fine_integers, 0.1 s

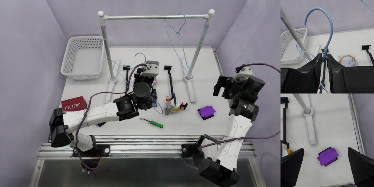R 244 -383 275, 86 -11 -50, -13 -99 0, 86. L 274 31 378, 100 5 3, 5 -98 -18, 13. Camera -177 35 956, 50 0 -87, 0 -100 0
24399,-38278,27468,26598,-1702,15446,8580,27440,3054,37819,-20728,1380,-21321,1348

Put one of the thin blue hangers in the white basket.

24403,-38277,27469,26597,-1700,15448,8580,27827,7201,36272,-20558,2871,-20303,0
